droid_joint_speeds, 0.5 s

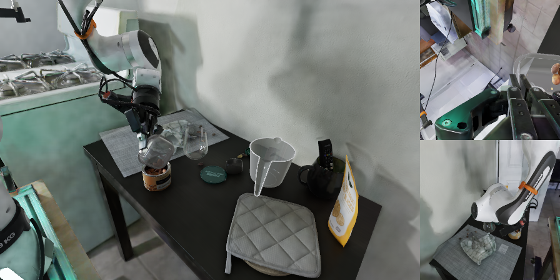R joints 28 21 -3 -124 -24 87 109, 330 31 163, -53 -70 -47, 69 -4 -73, 7. Camera 91 -429 502, 61 58 -54, 70 -71 4

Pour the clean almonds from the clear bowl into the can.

[0.13, 0.34, -0.01, 0.30, -0.03, -0.32, 0.24, 1.00]
